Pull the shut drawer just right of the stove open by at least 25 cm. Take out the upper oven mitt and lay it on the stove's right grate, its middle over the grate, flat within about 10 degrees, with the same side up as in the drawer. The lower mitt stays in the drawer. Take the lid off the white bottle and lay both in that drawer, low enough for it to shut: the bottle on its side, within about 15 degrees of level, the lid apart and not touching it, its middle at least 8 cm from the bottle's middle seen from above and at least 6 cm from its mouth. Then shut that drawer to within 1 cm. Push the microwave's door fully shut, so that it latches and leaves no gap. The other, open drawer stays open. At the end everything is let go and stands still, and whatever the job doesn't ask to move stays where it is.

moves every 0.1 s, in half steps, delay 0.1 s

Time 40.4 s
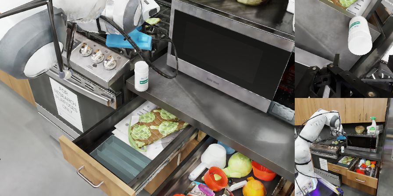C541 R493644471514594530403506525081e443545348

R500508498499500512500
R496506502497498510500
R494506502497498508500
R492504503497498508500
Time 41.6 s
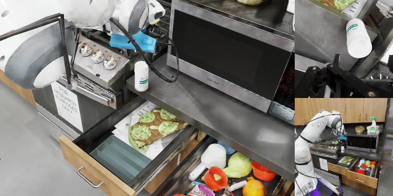C541 R493646471507595530403499525081e446548347

R500514502
R502528504
R505544508
R509558513
R513562517
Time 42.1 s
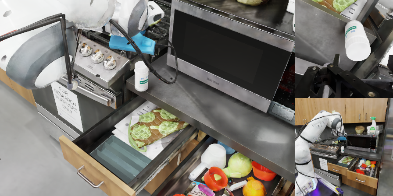C541 R492649471506596528403499525081e446549348

R515562521502502494500
R516554523504502494500
R516548523504502494500
R517532521504504494500
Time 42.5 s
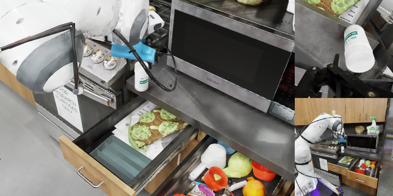C541 R492657472505596528403498524081e448553351

R517518515504504494500
R515508513505504492500
R513502509505504492500
R512502507503504492460
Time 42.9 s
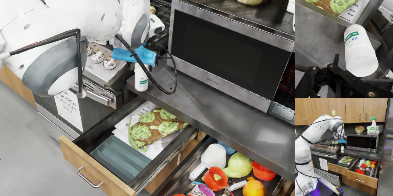C541 R493660473505596528403498524081e449556352

R512502507502504494460
R508504505502504494460
R506502504502502496460
R502502502502502498460
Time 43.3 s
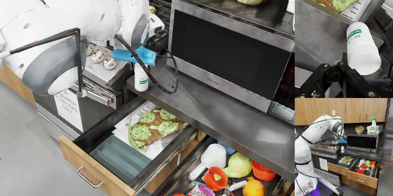C541 R494660474508595529403500525055e449556353

R500502498500502500460
R500504496500500500460
R498504496500500500460
R498502498
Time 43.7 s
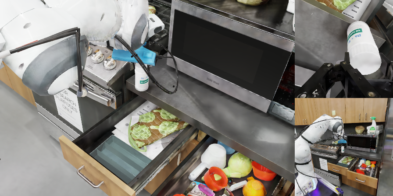C541 R495660475509595530403501526051e449556353

R498502498
R498502498
R498502496
R498490496
R498478496
R498456496
R498434496
R498424496
R496422494
R493440489
R489460487496500506490
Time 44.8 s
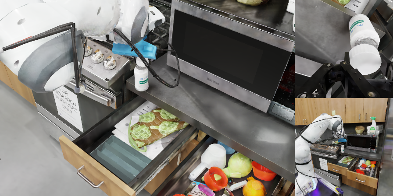C541 R496653476511594531403502526051e448554352

R489474487496498506490
R487480487496498506490
R489482489496498506490
R487482489496498506490
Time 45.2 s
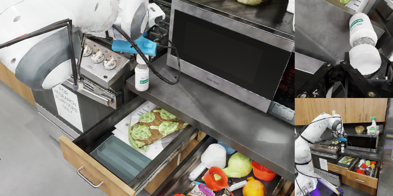C541 R496651476511594531404502526051e447552351

R491482491496498504490
R494484494
R498490496
R500496498
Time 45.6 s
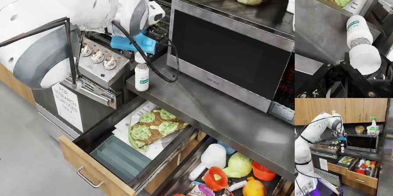C541 R494649475509595529404501526051e447551351

hold
R500504500
R500504500
R500504500
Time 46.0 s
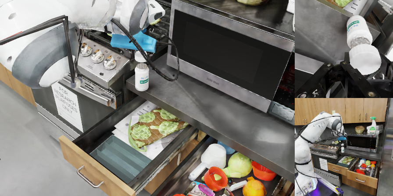C541 R494648474508595529403501526051e446551350

R500504500
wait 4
R507502480
R515502459
R522500435
R524494417
R522492409
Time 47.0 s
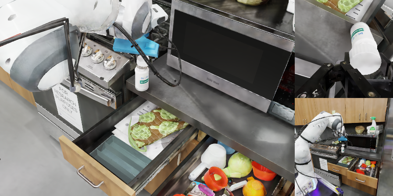C541 R497650469508596528403500526051e447550347

R519492405
R514504409
R510514412
R505534426
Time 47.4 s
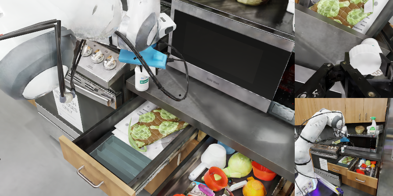C541 R502651455508596528403500526051e448546339

R502550440
R497564460
R498576474
R499584488
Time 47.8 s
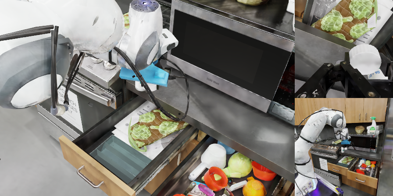C541 R502659445507596528404499526051e449545334

R498590500
R499596510e521544538
R499596514e523548542
R499598516
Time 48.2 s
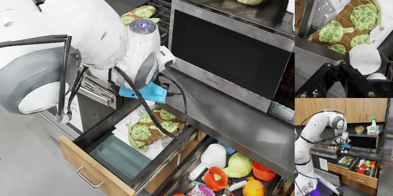C541 R501672441507596528403499525051e451549336

R501596516
R503596514
R507596517
R509598519
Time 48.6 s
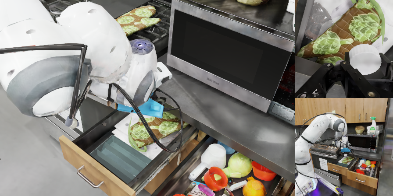C541 R499686440506596528403500524051e454555340

R509600521
R507600520
R506598522
R508584523
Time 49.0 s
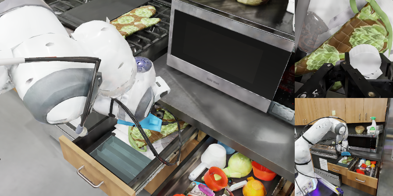C541 R499699439506596528403499525051e457562344

R510570525
R512546525
R512526525
R510514523
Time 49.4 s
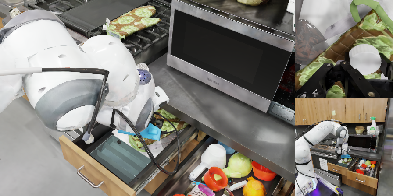C541 R499708439506596528403499525051e459569347

R509508521
R505508516502502498516
R501508510502500498516
R502506504502500500516e497504508
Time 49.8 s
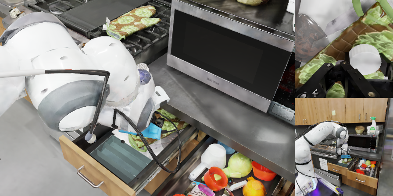C541 R500709441508595529403500525054e459571349

R502504500500500500511
hold
hold
R496496500
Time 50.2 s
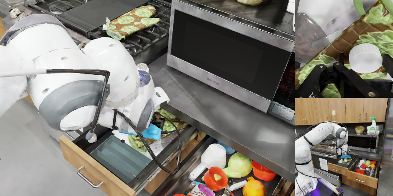C541 R500710442509595529403501526067e459572350

R498496498
R498496496
R498496494
R498496496
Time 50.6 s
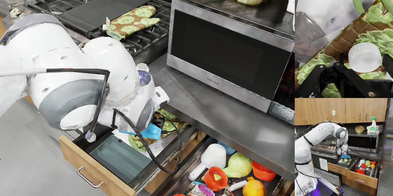C541 R500710442508595530403500526067e458572350

R498496496
R498472496
R498448496
R494408496504498500500
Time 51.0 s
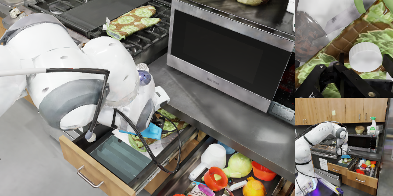C541 R501709442508595530403501525067e458571349

R488376495510496501500
R480362493522492500506
R475362488534486498506
R471372488542484497509
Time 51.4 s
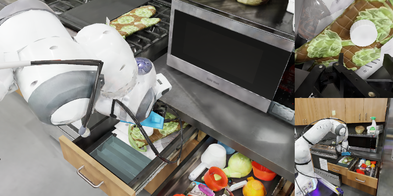C541 R501694445510592537403501523071e457563344

R467384490548482497500
R468390496550480497508
R470390506552480496505
R474396530556480496506
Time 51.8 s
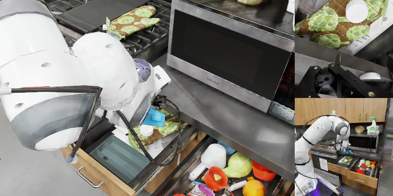C541 R499677444508582556401499515080e460559328

R478406553558480496500
R485428567552484496500
R493446572546488497500
R501460568538492499500
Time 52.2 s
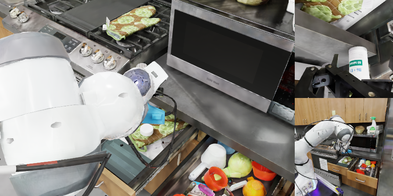C541 R494667448503568573400499505084e464566315

R510464561532494498500
R517466545524498498500
R522468536522498498500
R522470530518500497500
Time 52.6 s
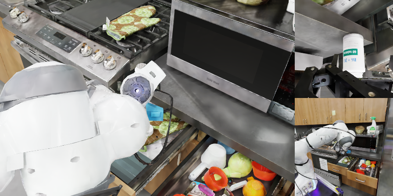C541 R492665456500560580400499501084e467576313

R520470527518500497500
R520470527518500499500
R518472527518500499500
R518472525516500499500
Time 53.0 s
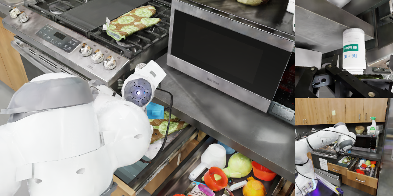C541 R492664459499556583400499500084e468580313

R521476517514500499500
R521476511512500499500
R522478505510502499500
R522478501508502499500e501518484
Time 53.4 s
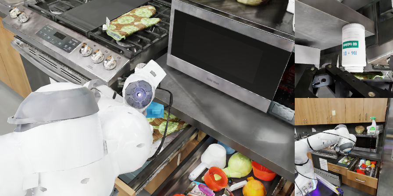C541 R492663461499553585400499499084e469584313

R522478501506502498500
R522476501506502498500
R518480501
R510490501
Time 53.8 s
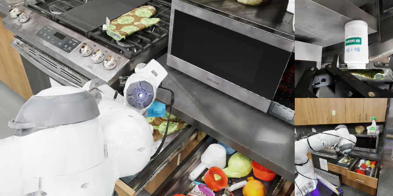C541 R494661462499551586400500499084e469585312

hold
hold
R498504502
hold
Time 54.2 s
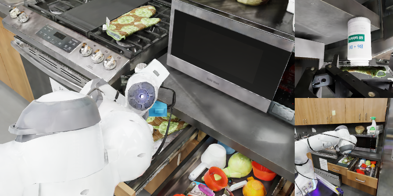C541 R495660462500550587400500500084e469586311

hold
hold
hold
hold
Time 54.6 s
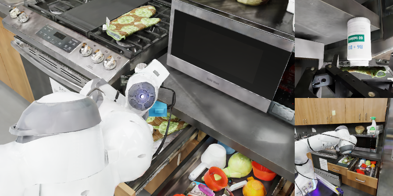C541 R495661462500550587400500500084e469587311

hold
R499510516
R498518532
R496528552
R498538564
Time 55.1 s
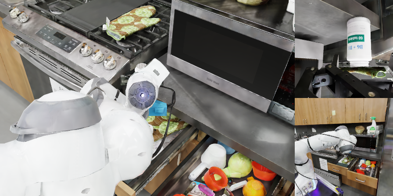C541 R494661463499550587400499499084e469587313

R500546566
R504548564
R508546559
R510542553
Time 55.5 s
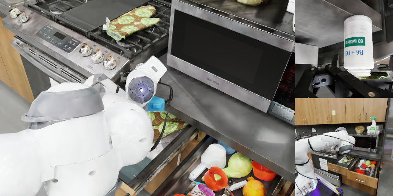C541 R493665473498551586400499498084e470590321

R512532535
R511524521
R510516507
R508514501
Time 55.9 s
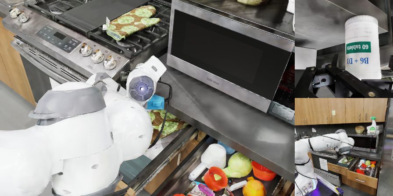C541 R493669478498550587400499499084e469594327

R506512498498502498460
R502510498498500498460
R500510500498500498460
R500506500500500498460
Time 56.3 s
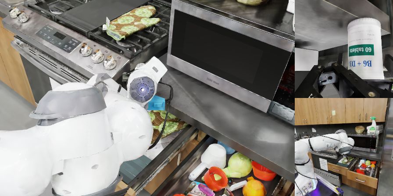C541 R494670478499550586400499499066e469595327

R500502502500500498460
R500500500500500498460
R500500500500500498460
R500500500500500498460
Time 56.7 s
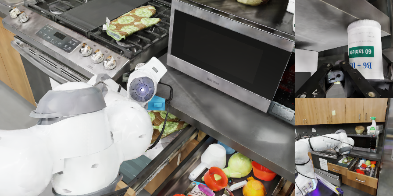C541 R494670478499551586400499499052e469595327

hold
hold
hold
hold
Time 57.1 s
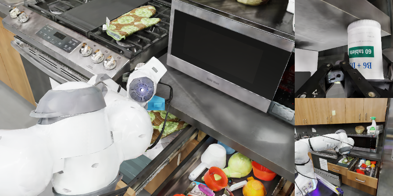C541 R494670478499550586400500499052e469595328

R503478492
R505456486
R507438480
R508422474
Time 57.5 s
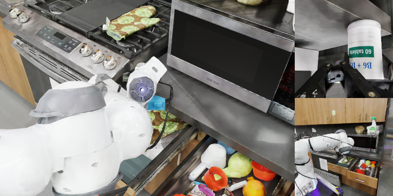C541 R495669478500550586400501499052e469594327

R500430476
R491446479500500506490
R485464483497500508490
R483474489499500508490
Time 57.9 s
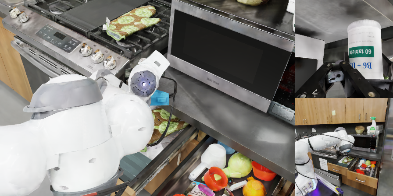C541 R497663476502550587400504500052e469590326

R485478491499500508490
R489478491499500508490
R491478491499500508490
R495482492
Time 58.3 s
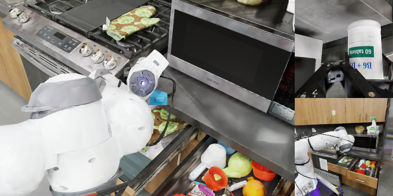C541 R496661476501550587400502500052e469589325

R496490494
hold
hold
R500504504
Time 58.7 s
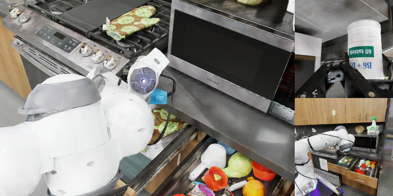C541 R495659474499550586400500499052e469587322

R502502506
R504502506
R504502506
R504502506
R504502506
R504502506
R504500504
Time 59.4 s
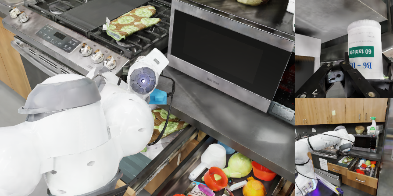C541 R495660474499551586400499499052e469587322

R504502504
R504502502
R504502502
hold
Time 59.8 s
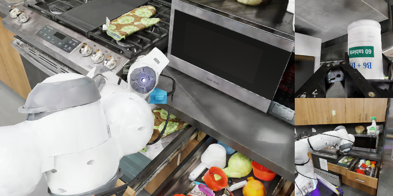C541 R495659475499551586400499500052e469587323

hold
hold
hold
hold
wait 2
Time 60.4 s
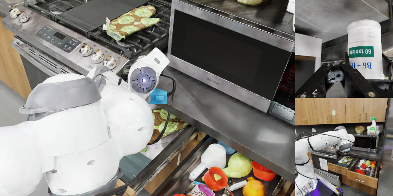C541 R495660475499551586400499500052e469587323

hold
hold
hold
hold
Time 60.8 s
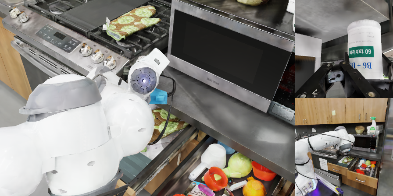C541 R496660475499550586400499500052e469587323

R497502486492504501490
R494504474484506505490
R489508449469512510490
R485510427457516513490
R482508407445518514490
R483506393439522516490
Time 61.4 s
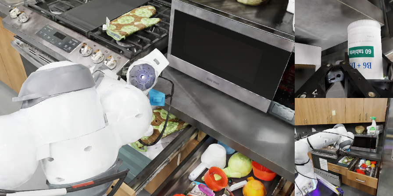C541 R494662472499558582400494503052e468580325

R486504383435524516490
R486506379435526514490
R486508377437526514490
R486510379437526514490
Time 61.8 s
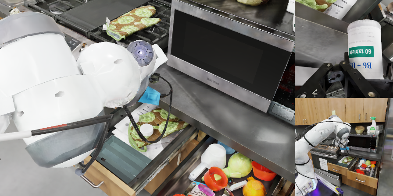C541 R491664461497577563402486512052e461562327

R488510379439526514490
R488508383439526512490
R490508385441528512490
R490506387441528510490
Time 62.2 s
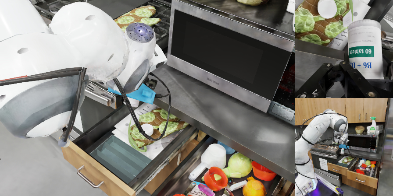C541 R488667447493591540405482525052e454550329

R491506391441528510490
R493504393441528510490
R495512399443528510490
R495520403443526510490
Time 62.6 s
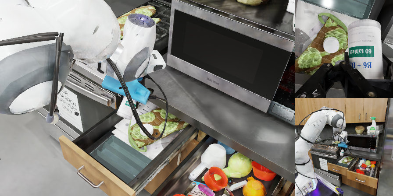C541 R484670433488598514409483538052e449545332

R494538411445526510490
R491550419449526511490
R491564433453524511490e508536555
R488576443457522511490e518550557
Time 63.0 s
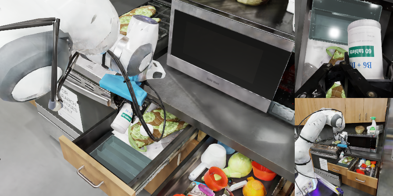C541 R481675421482598490414489549052e448546338

R487584449461522511490
R487588453461522509490
R489590453463522510490
R491590453463520508490
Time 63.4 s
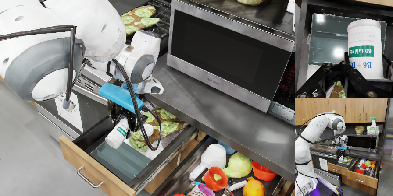C541 R477687413474593474418493557052e450553345

R498584464470516506490
R506578472476514502490
R513564481482510499490
R517552485486508495490
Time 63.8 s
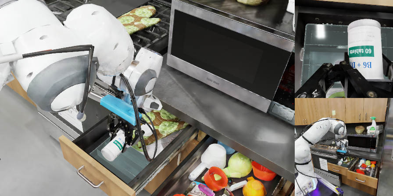C541 R474699409467588465421495562052e454562350

R519532485488506493490
R519516485490504493490
R519504485490504493490
R519500485491504491490
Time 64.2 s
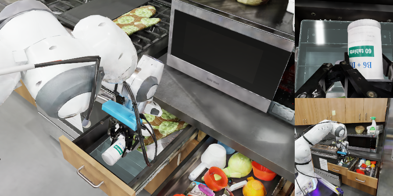C541 R474704410466587464422495563052e455567352

R517502483490504493514
R515502483490504493511
R511502485492504493511
R507502490496502496506
